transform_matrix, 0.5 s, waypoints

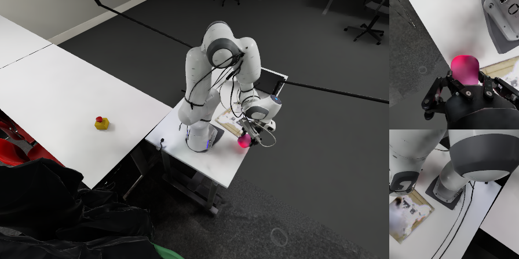R -256 -145 54, 14 20 -97, 86 -51 2, 71. Camera -336 568 1052, 32 -50 -81, -84 -54 0
matrix: 0.495 0.857 0.142 -0.256 0.834 -0.515 0.200 -0.145 0.244 0.020 -0.970 0.054; gripper: 0.071

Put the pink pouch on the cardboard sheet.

matrix: 0.356 0.930 0.091 -0.147 0.899 -0.368 0.240 -0.295 0.256 -0.004 -0.967 0.068; gripper: 0.031
